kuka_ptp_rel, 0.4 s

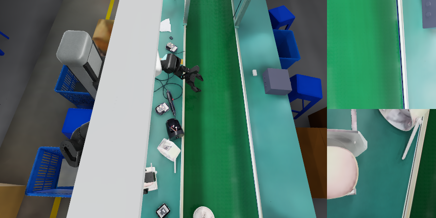R joints 60 -19 -64 -149 1 67 71, 115 -495 228, 33 7 -94, 22 -97 0, 92. L joints 11 12 1 -126 12 55 -2, 481 223 138, 80 -14 -58, -17 -99 1, 92. Camera 214 -514 1368, -3 39 -92, 100 7 0

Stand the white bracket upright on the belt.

R: PTP_REL {A1 0.69, A2 -0.66, A3 0.14, A4 0.49, A5 -2.47, A6 -0.21, A7 -2.56}
